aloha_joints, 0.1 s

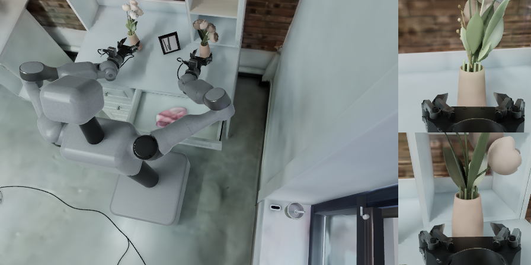R joints -141 -39 77 100 107 22 44, 695 -296 433, 94 -10 -33, -11 -99 0, 86. L joints -26 -46 83 -99 -98 -13 -46, 707 143 442, 94 -11 -31, -12 -99 0, 86. Camera -256 -545 1764, 32 13 -94, 19 -98 -7
[-0.462, -0.811, 1.444, -1.725, -1.706, -0.225, -0.795, 0.98, -2.457, -0.674, 1.347, 1.738, 1.865, 0.381, 0.775, 0.98]

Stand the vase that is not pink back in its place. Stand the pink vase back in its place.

[-0.484, -0.742, 1.454, -1.857, -1.681, -0.227, -0.857, 1.00, -2.402, -0.605, 1.322, 1.870, 1.821, 0.376, 0.843, 1.00]
